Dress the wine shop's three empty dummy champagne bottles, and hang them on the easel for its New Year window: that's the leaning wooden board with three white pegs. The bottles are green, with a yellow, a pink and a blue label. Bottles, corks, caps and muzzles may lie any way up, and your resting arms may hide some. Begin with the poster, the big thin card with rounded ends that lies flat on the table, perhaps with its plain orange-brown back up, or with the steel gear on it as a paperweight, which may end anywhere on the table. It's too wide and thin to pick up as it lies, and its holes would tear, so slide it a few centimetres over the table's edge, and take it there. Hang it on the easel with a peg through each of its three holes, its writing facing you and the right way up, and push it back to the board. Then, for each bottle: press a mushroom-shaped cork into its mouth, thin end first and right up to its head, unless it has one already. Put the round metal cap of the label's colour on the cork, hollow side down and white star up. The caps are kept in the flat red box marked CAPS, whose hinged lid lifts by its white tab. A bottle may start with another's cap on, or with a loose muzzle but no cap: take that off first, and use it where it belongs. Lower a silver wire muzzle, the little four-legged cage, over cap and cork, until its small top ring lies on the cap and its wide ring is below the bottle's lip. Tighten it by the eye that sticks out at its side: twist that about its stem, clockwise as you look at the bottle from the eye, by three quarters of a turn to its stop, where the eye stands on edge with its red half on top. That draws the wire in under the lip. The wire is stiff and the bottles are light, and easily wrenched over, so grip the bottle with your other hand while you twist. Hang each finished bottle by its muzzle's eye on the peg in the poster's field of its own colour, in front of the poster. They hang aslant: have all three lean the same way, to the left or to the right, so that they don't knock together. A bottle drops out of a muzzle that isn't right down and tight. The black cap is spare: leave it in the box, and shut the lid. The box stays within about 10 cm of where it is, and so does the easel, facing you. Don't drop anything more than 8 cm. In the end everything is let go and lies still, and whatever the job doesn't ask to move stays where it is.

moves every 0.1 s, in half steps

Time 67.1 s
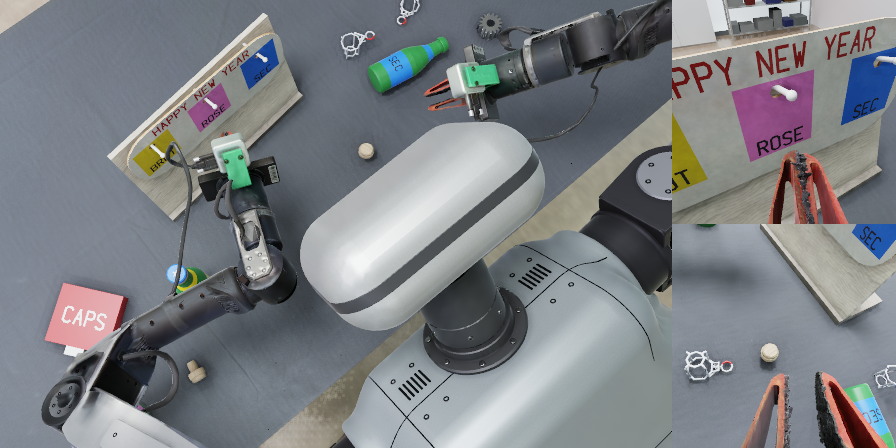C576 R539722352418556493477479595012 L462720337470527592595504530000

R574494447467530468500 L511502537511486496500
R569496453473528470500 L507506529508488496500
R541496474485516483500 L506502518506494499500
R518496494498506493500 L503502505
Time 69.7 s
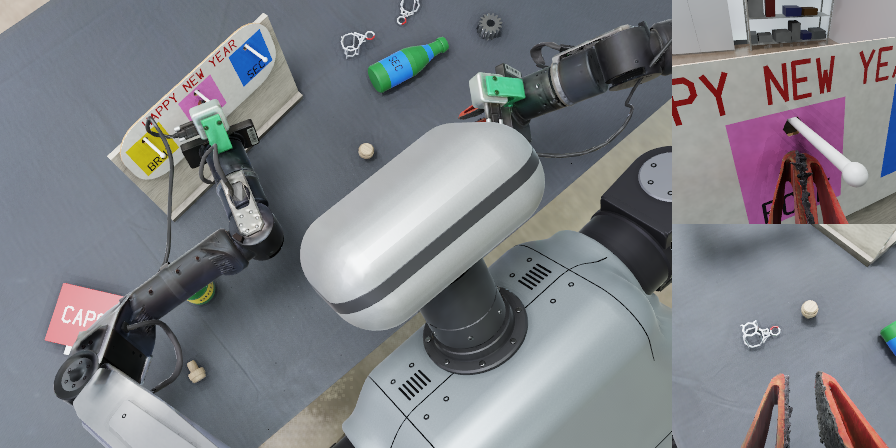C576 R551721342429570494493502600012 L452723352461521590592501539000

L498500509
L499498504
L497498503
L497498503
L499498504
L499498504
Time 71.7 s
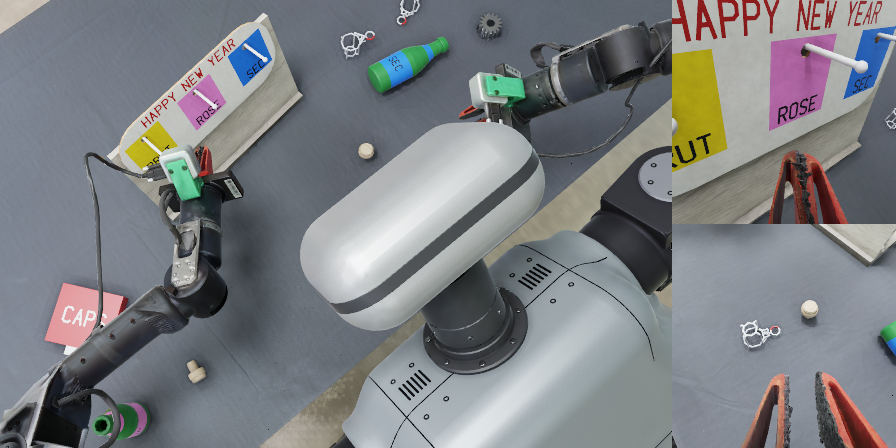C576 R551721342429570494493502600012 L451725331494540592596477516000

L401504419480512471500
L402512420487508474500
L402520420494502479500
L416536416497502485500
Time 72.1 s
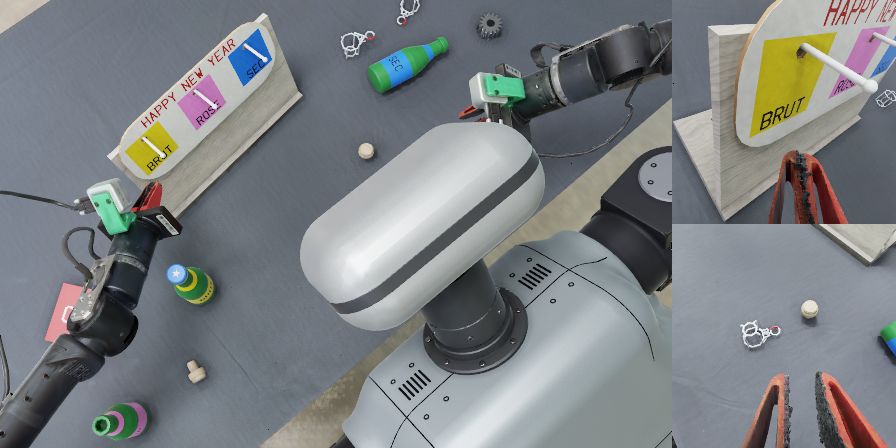C576 R551721342429570494493502600012 L434726318509545589592461510000

L426544414500502484500
L435550411499500486500
L440552410500500490500
L444554408505502491500
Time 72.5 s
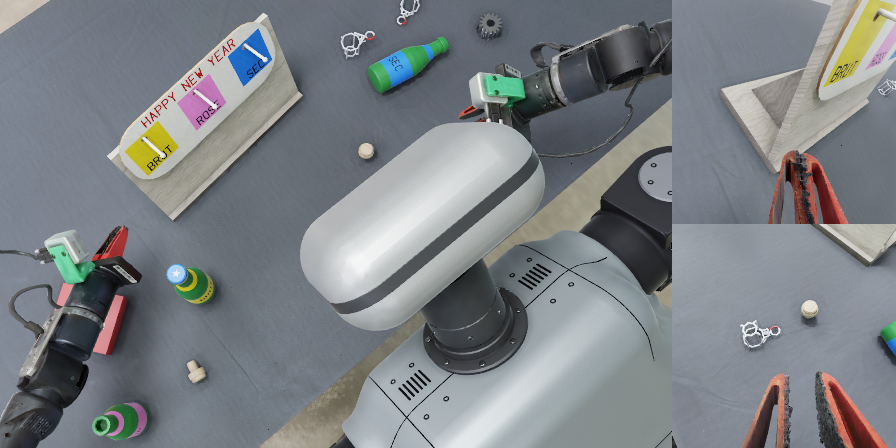C576 R551721342429570494493502600012 L421733302515541590588454506000

L442556404505502491500
L443558399504502495500
L448556399504504501500
L451552398503504505500
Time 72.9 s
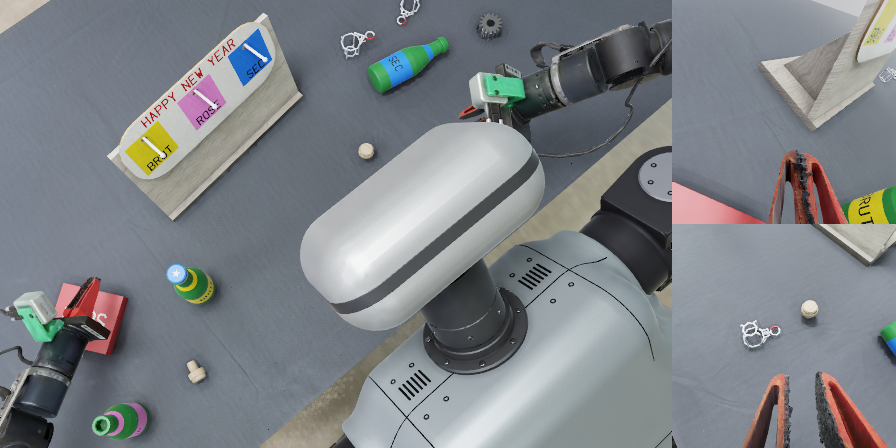C576 R551721342429570494493502600012 L410741286518536592588453501000

L454550398502504510500
L454544398502506520500
L457538398503508525500
L461538399502516535500
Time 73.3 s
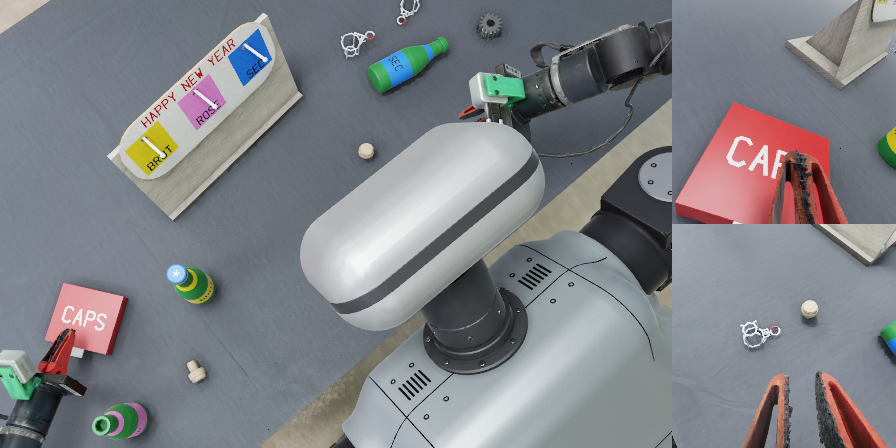C576 R551721342429570494493502600012 L400748267518534592594466495000

L467544401500520544500
L482548426500520544500
L498548449500520538500
L507532475500514518500
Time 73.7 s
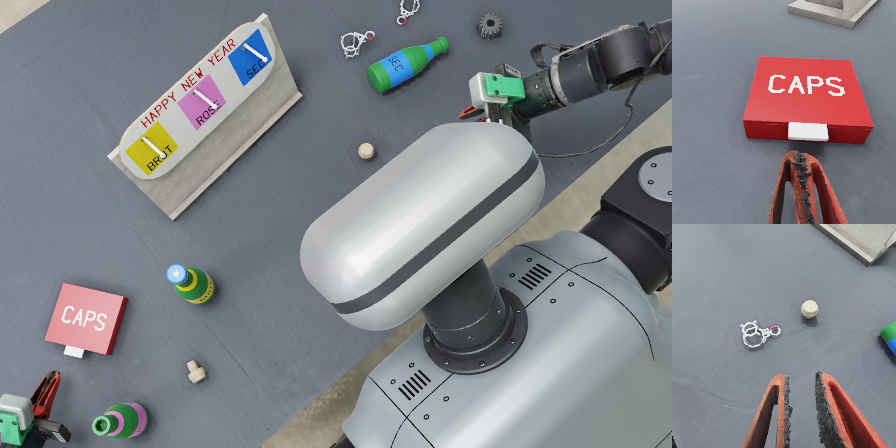C576 R551721342429570494493502600012 L392755251517539590598499481000

L514518496
L513508503
L513506500
L513506500
L513506500
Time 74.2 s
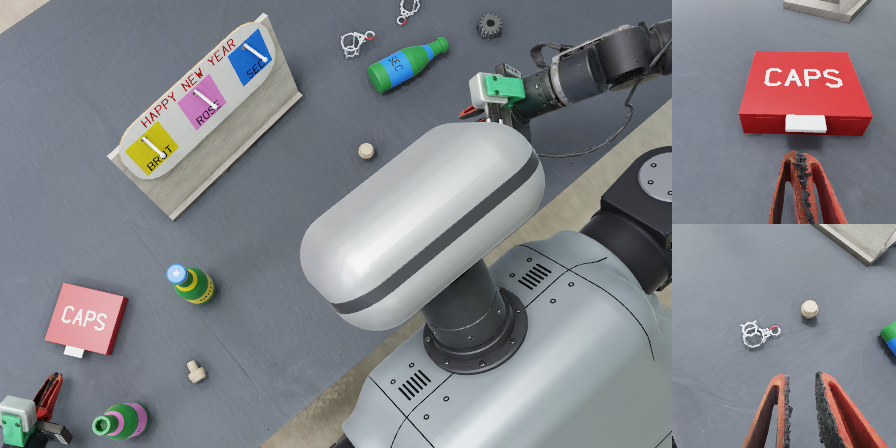C576 R551721342429570494493502600012 L393757251519539590598501479000

L510504500
L507502501
L506500502
hold
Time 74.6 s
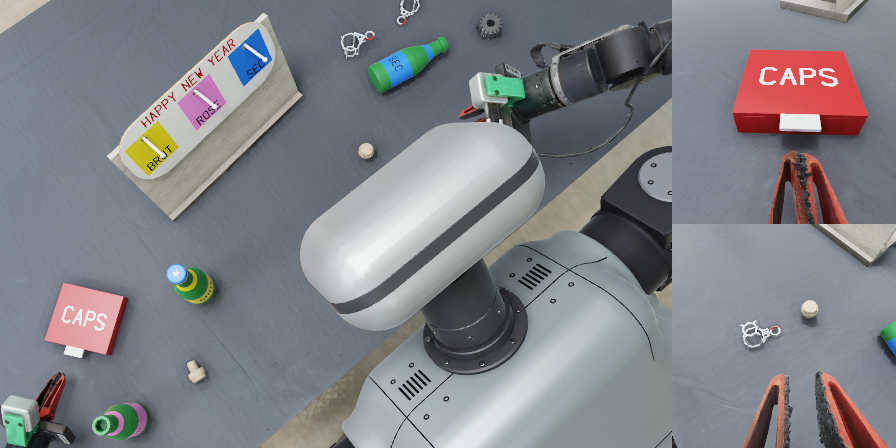C576 R551721342429570494493502600012 L394757251520539590598500479000

hold
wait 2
L502512510
L505524519
L509532528
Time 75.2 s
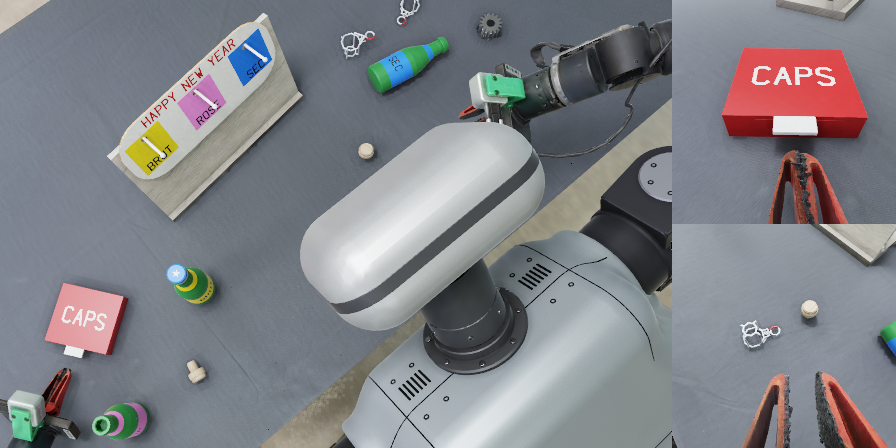C576 R551721342429570494493502600012 L395760253521539590597500477000

L506532528
L504522527
L503512525
L501504524
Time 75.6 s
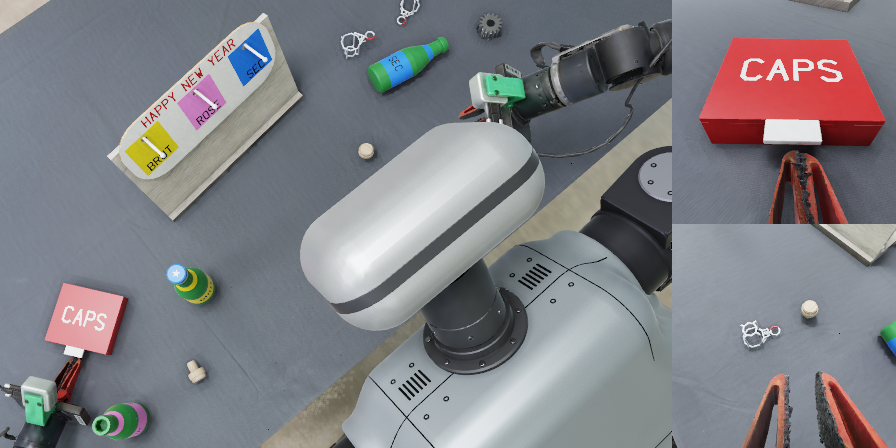C576 R551721342429570494493502600012 L397764258521540589597500478000

L501498527
L499490520
L497482510
L495476503
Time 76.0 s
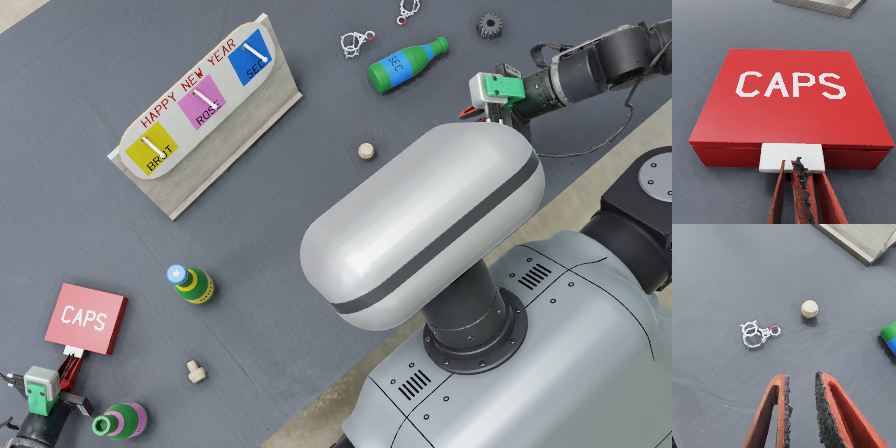C576 R551721342429570494493502600012 L398763261521539590597499478000

L493472502
L493464505
L495460509
L496450517
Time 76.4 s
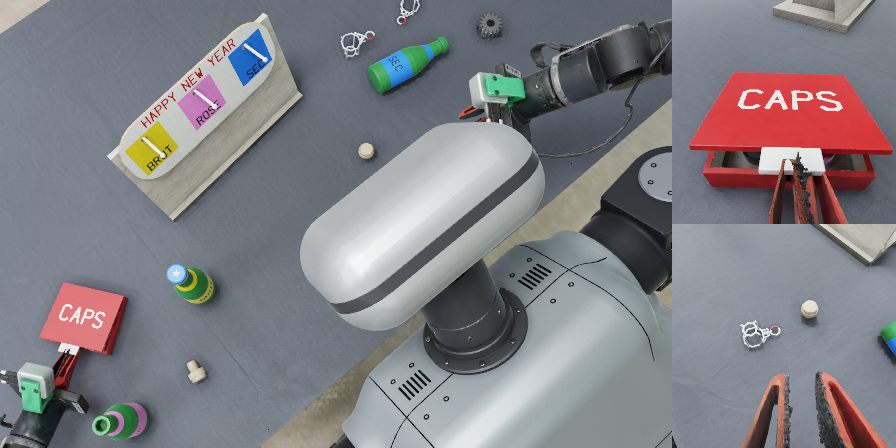C576 R551721342429570494493502600012 L398758262521539590597499478000

L498444524
L500438531
L501438537
L505442545
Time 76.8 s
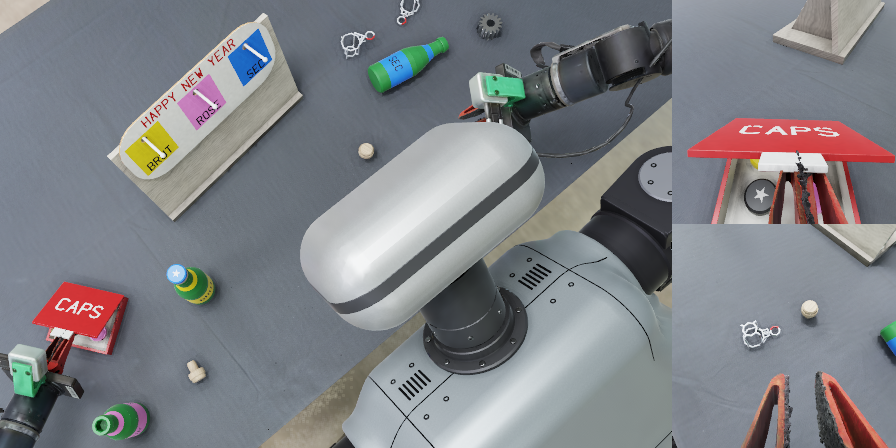C576 R551721342429570494493502600012 L399748268521540589598498478000

L507448552
L509456559
L509462562
L513474567
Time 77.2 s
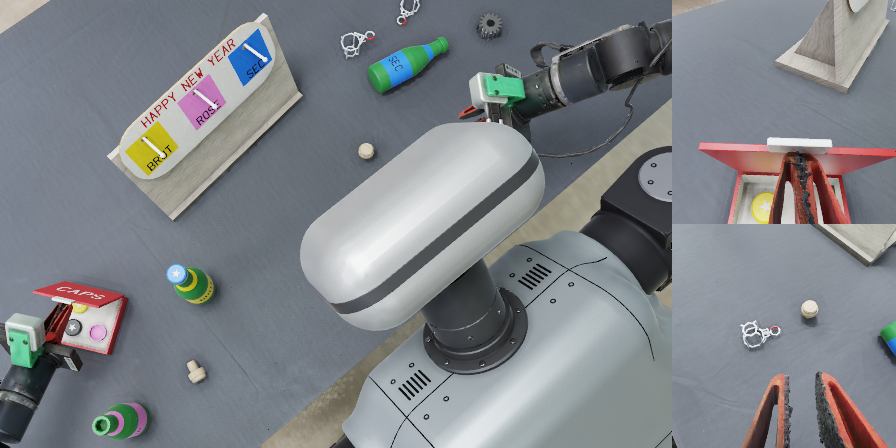C576 R551721342429570494493502600012 L401740279520540589598499479000

L516482572
L514492563
L510498554
L504502537
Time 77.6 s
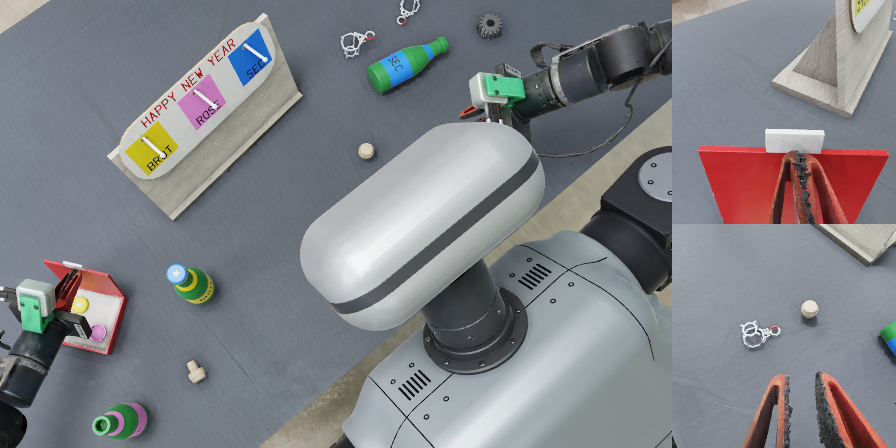C576 R551721342429570494493502600012 L404739290521539590597499478000

L501500524
L492490491
L486480463
L485484467
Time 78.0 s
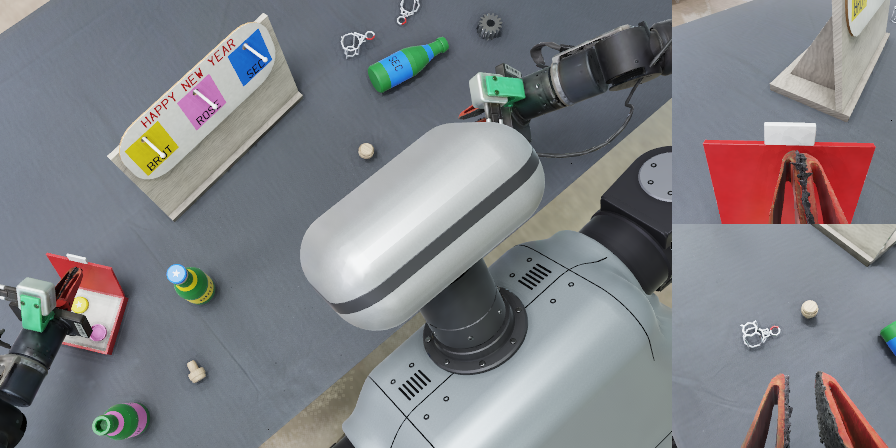C576 R551721342429570494493502600012 L404737288521539590598499478000

L488492483
L496496499
L499496502
L499496502
L499496502
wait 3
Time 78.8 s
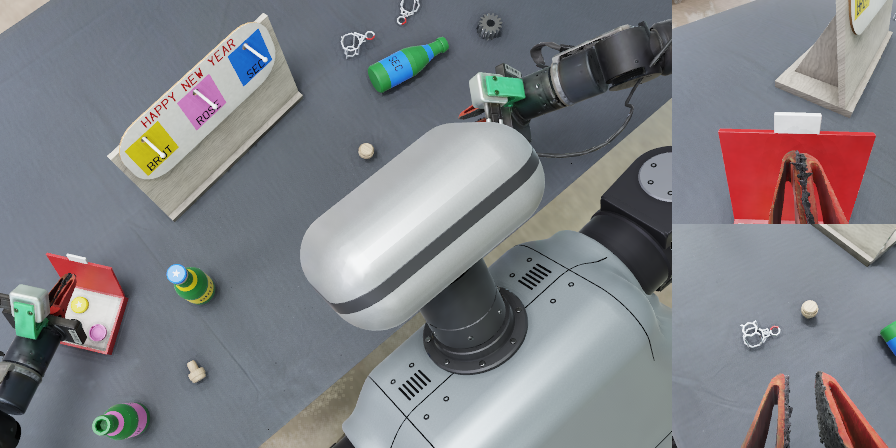C576 R551721342429570494493502600012 L403737287520540590598500479000

hold
R496508517487514497540
R492516532475530493540
R489522545468538489540
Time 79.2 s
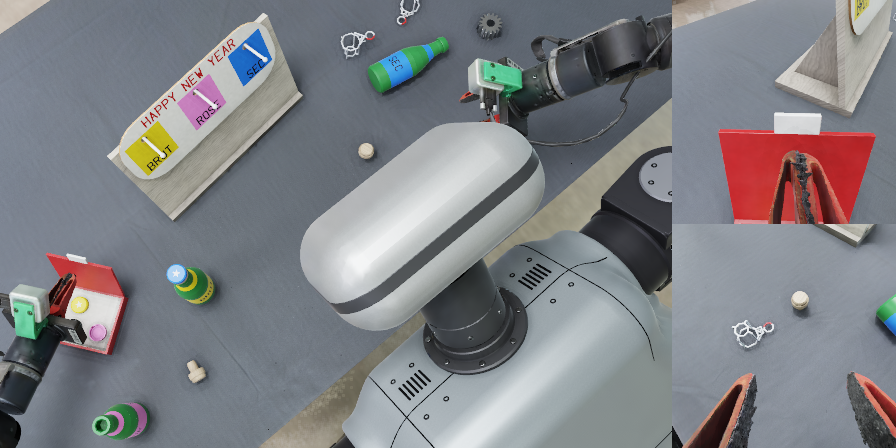C576 R551723346431572496509514599052 L403737287520540590598500479000

R482520545465540489532
R480522550465544489519
R476520548466542491507
R478522546466542491500
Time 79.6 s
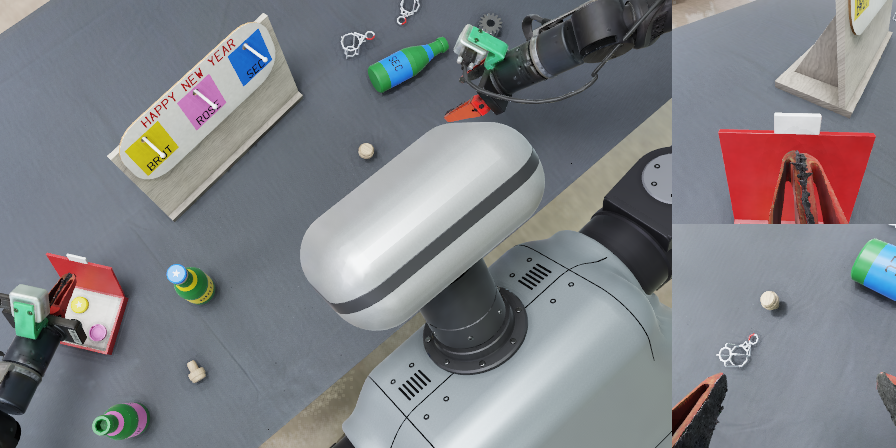C576 R549727355436577498538534586077 L403737287520540590598500478000

R478520546468544489500
R479522545469544488500
R476520542468544489500
R476520542468546489500
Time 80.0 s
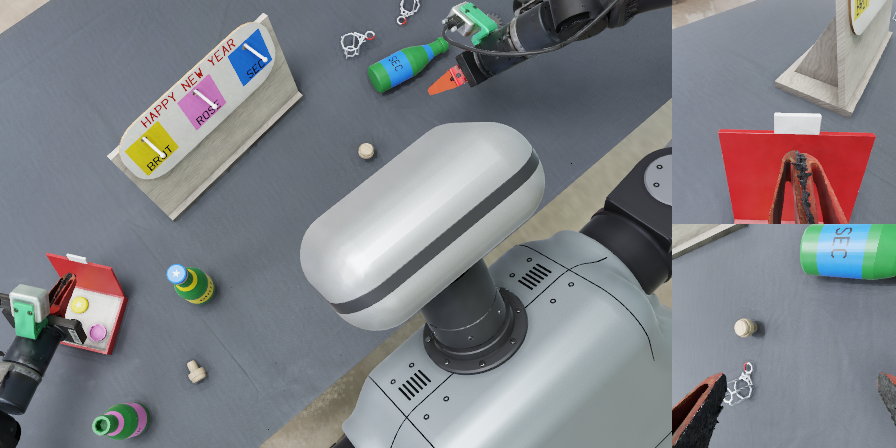C576 R547732364443582499567548557078 L403737287520540590598500478000

R477520544470546489500
R477520541472544487500
R477520538472546487500
R475518537472546487500
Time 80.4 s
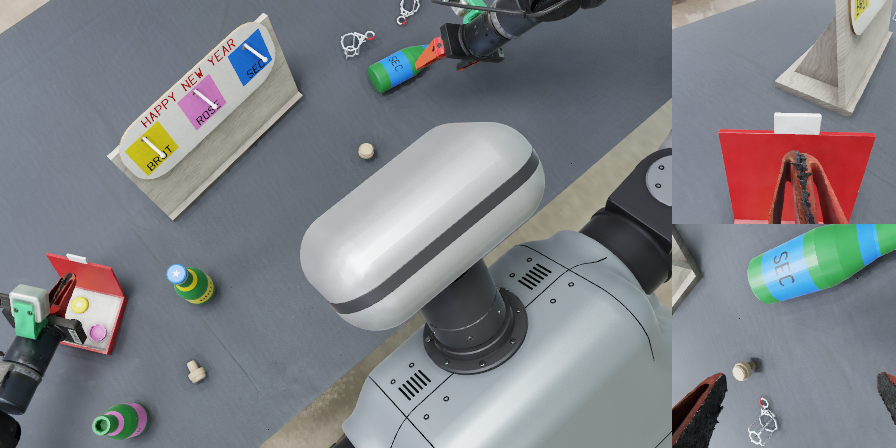C576 R545737374452588500587548512078 L403737287520540590598500478000

R477518535472546487500
R475518534473548489500
R476518532474548487500
R477520528474548484500
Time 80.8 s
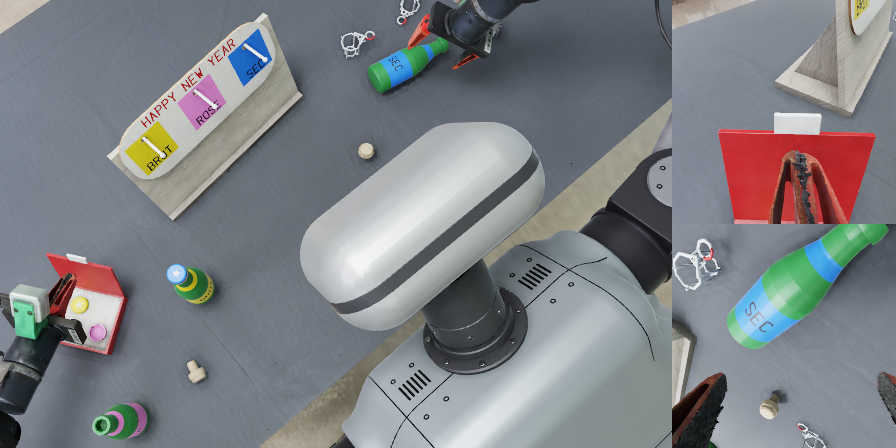C576 R543741381459591499589539475078 L403737287520540590598500478000

R477518528476548485500
R475518524476548485500
R478518524476548485500
R475518521476548485500
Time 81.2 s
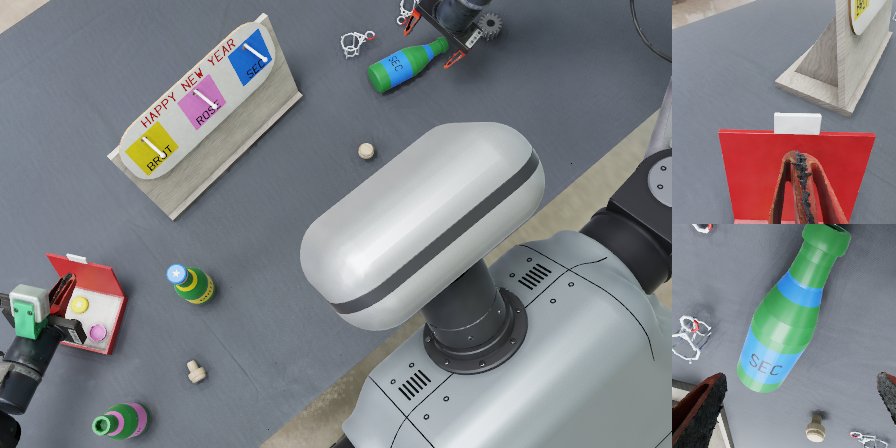C576 R541746388470595494572519433078 L403737287520540590598500478000

R476518519477548484500
R479516514480544486500
R480514509482540488500
R486508504489522491500
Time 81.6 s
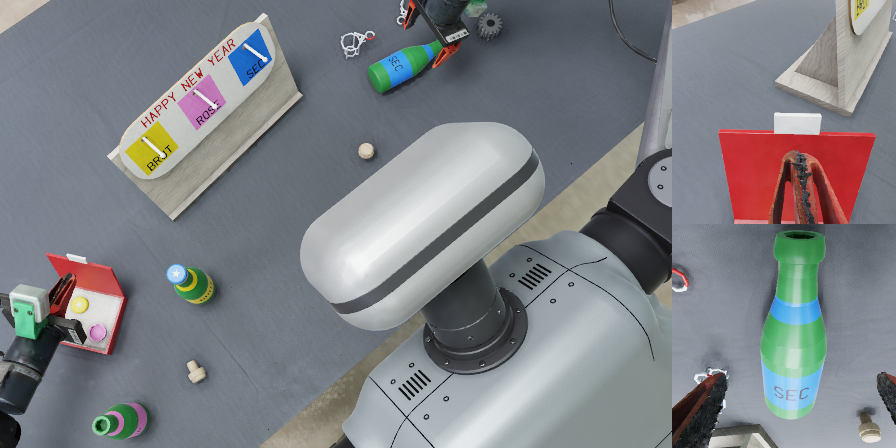C576 R539749391477597490549502413078 L403737287520540590598500478000

R489502501
R493498497
R496498499
R496498499
R496498499
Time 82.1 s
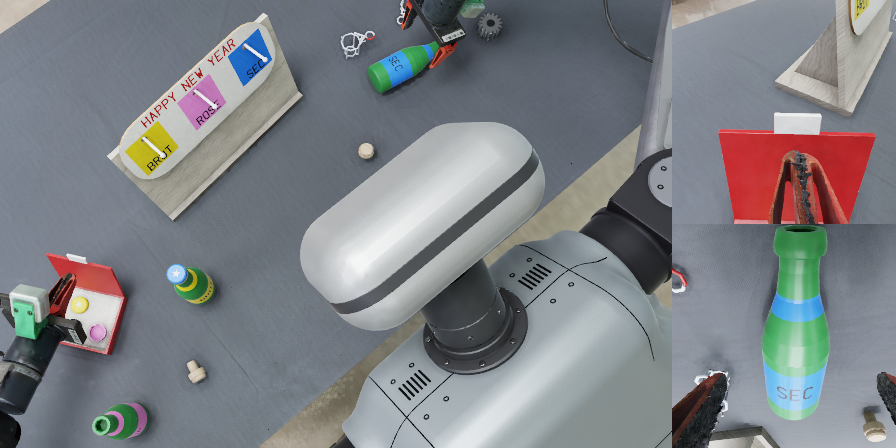C576 R538749391478597489548501412078 L403737287520540590598500478000

hold
hold
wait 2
R494520498
R491542495
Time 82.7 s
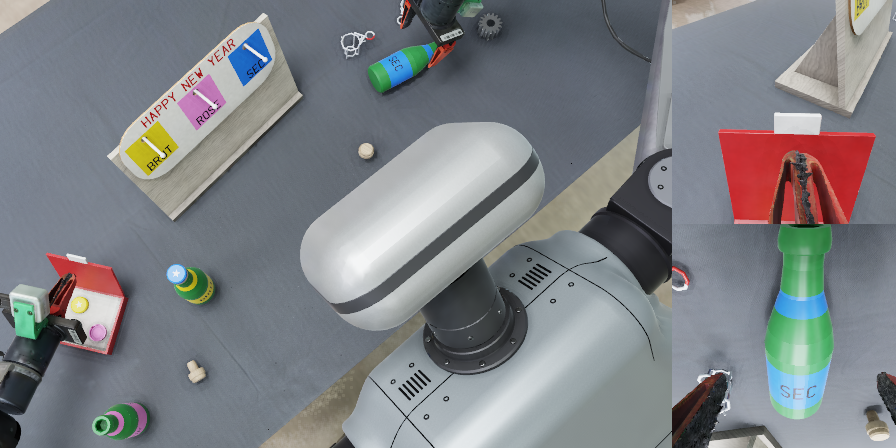C576 R538749391478597489548501412078 L403737287520540590598500478000

R488554490
R491560485
R493552487
R492544488
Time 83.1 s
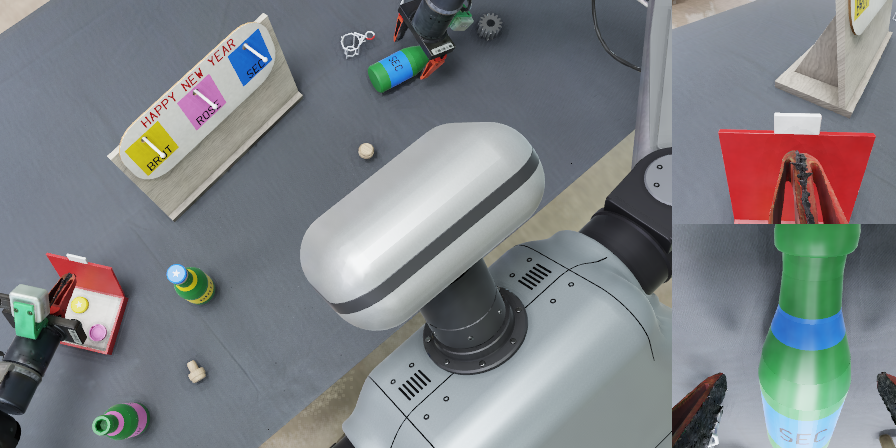C576 R535759390478597489548501412078 L403737287520540590598500478000

R494534492
R495528493
R498518496
R501510496
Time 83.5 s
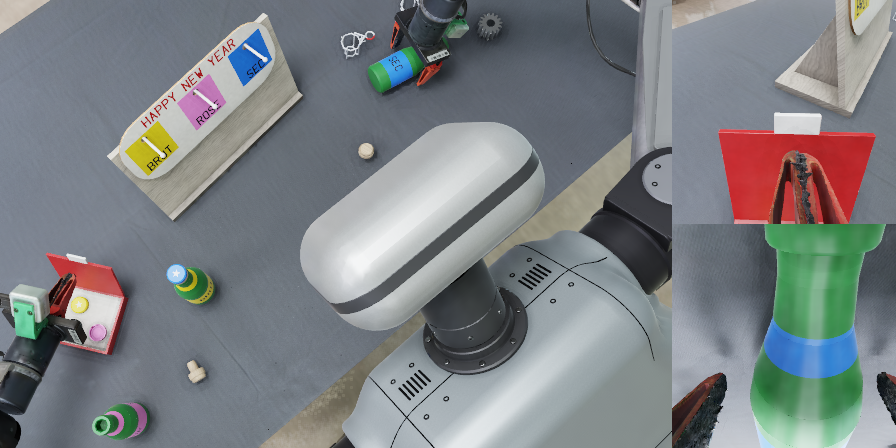C576 R535763389478597488548500412078 L403737287520540590598500478000

R501506498502498501460
R501504498500498503460
R501504498500500500460
R503504500500500500460
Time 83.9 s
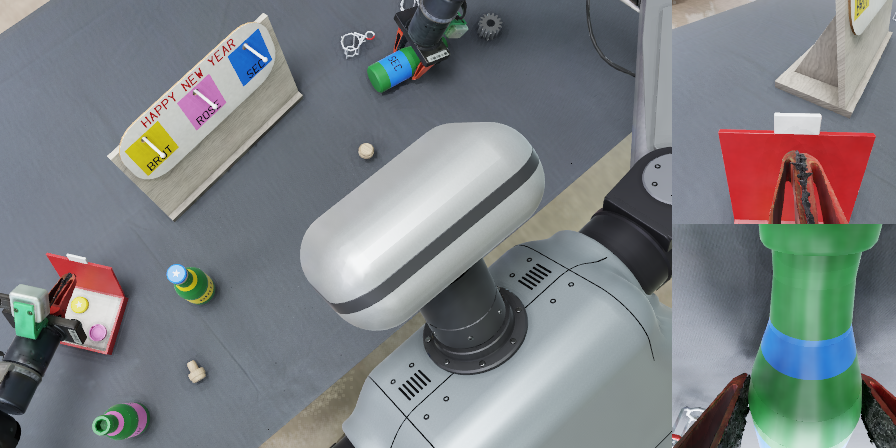C576 R534763389478597489548501412051 L403737287520540590598500478000

R503504497500500500460
R503504497500500500460
R503498500
R503492500
R501480498
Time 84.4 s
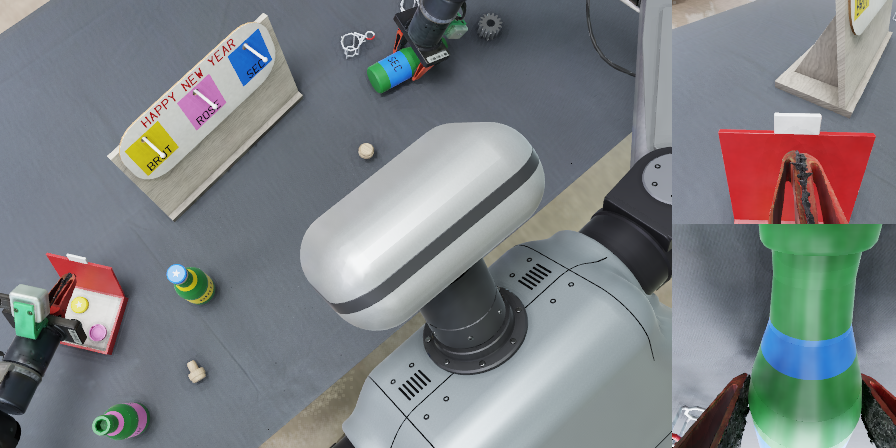C576 R534763389478597489548501412051 L403737287520540590598500478000

R498470499
R501458506
R497446510
R495458509
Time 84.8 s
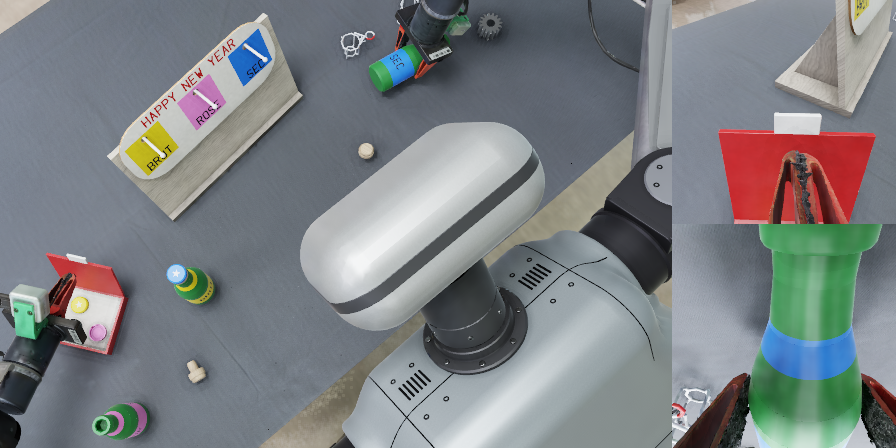C576 R534758388478597488549500413051 L403737287520540590598500478000

R497476507
R499488504
R499490504
R499490504
R499490504
R499492504
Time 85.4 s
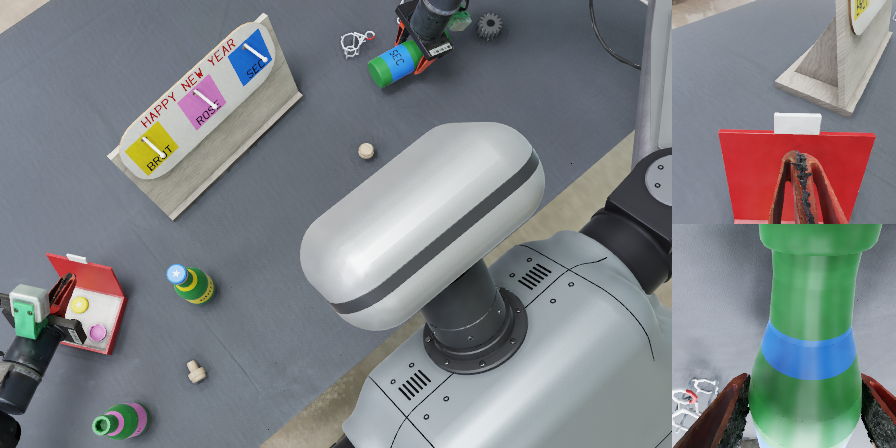C576 R534756388478597489549501413051 L403737287520540590598500478000

R499496502
hold
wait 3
R480488481512492507490
R460478460524486515490
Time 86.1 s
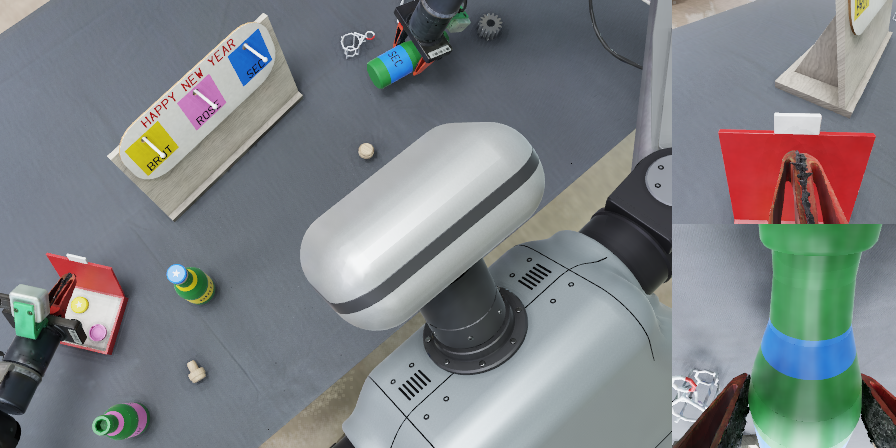C576 R532754386476597493550507414051 L403737287520540590598500478000

R439468435534476525490
R430466425540470530490
R433472417540464533490
R439480414536460532490
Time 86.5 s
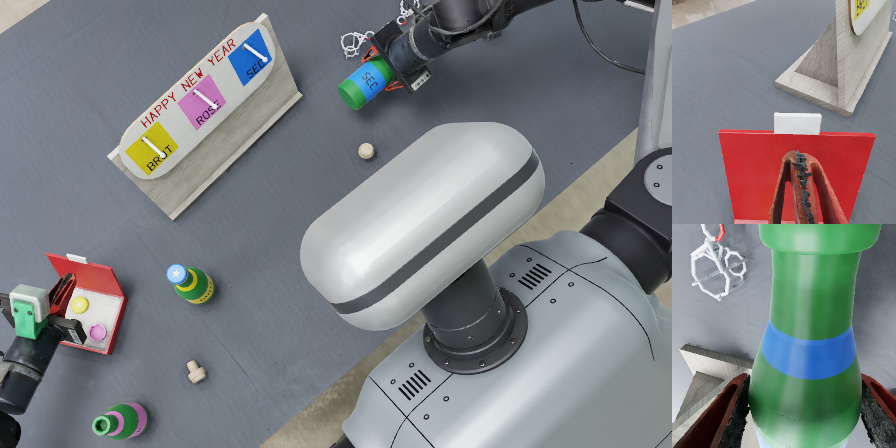C576 R518746374455588515561542433051 L403737287520540590598500478000

R444486413534460531490
R446488415534460531490
R445490406533462532490
R441492398532464534490
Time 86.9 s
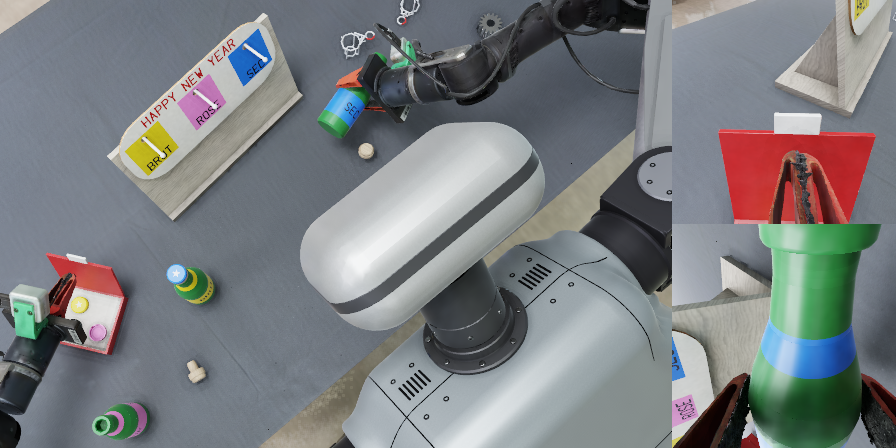C576 R507740361432569524561572466051 L403737287520540590598500478000

R440496390532468536490
R441498385532472536490
R452506391537470525490
R461508402544470513490
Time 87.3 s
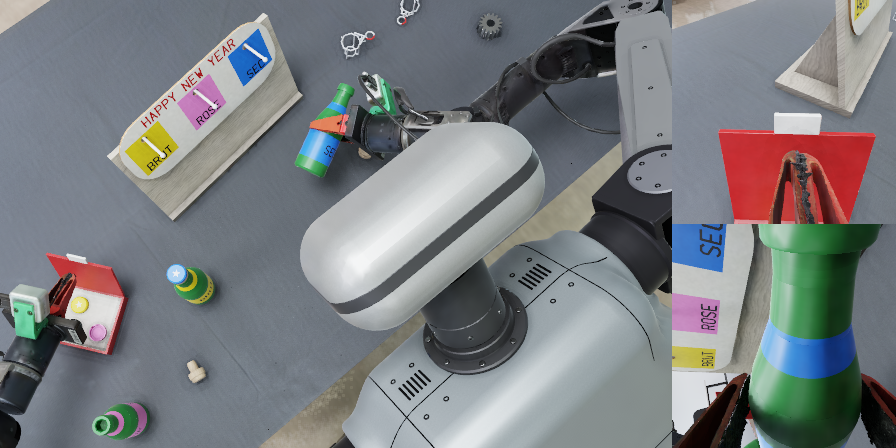C576 R497738346416548525548587497051 L403737287520540590598500478000

R467508417549474506490
R469504421550474505490
R471506428550476502490
R475508436550480499490
